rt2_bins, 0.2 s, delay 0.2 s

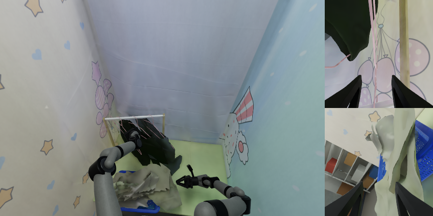R 337 -87 182, -13 99 -1, 52 5 -85, 41. L 583 275 380, 57 57 -60, -71 71 0, 39. Camera -75 -13 1319, 70 5 -71, 6 -100 -1

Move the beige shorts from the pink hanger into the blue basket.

0 125 107 131 129 120 125 108 118 123 136 128 127 128 143
